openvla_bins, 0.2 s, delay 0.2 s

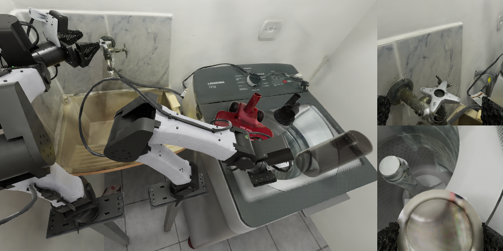R 248 145 586, 52 33 79, 20 85 -49, 71. L -315 -265 536, 55 -60 58, 81 55 -21, 79. Camera 820, 14 -62 -77

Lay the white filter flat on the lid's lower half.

128 128 128 128 128 128 179 128 128 128 128 128 128 218
